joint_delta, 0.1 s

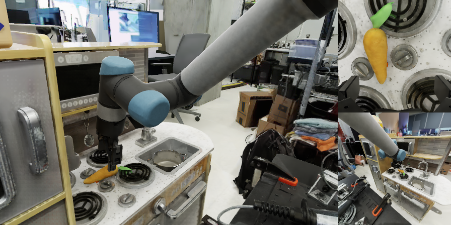R joints -183 -35 77 -146 -89 103, 803 90 177, 24 0 -97, -93 27 -23, 85. Camera 311 402 541, 60 -72 -35, -75 -66 5

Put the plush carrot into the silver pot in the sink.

R482557375640500462498
